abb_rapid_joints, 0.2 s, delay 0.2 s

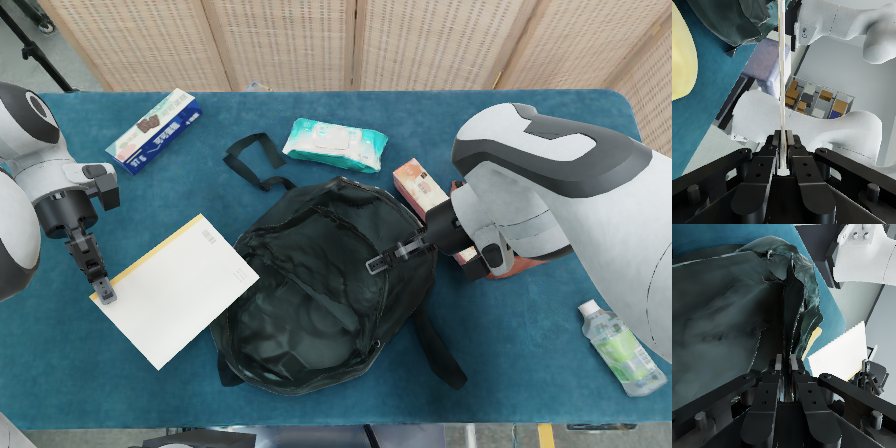R joints 5 4 -1 -143 54 113 65, 371 -58 168, -29 72 -63, -47 46 75, 6. L joints 7 29 21 -115 -12 65 28, 284 351 192, -80 -55 -26, -2 -40 91, 5. Camera 165 -9 841, 37 4 -93, 9 -100 0
T_ROB_R: MoveAbsJ [5.1,3.5,-0.5,-142.9,54.1,113.1,64.9], vmax, fine, tool0;
T_ROB_R: g_MoveTo 5.7;
T_ROB_L: MoveAbsJ [6.7,28.7,21.4,-114.5,-12.4,65.2,28.4], vmax, fine, tool0;
T_ROB_L: g_MoveTo 4.7;

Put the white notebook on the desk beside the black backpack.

T_ROB_R: g_MoveTo 0.3;
T_ROB_L: MoveAbsJ [6.2,29.1,20.9,-114.1,-12.6,63.8,30.8], vmax, fine, tool0;
T_ROB_L: g_MoveTo 0.2;
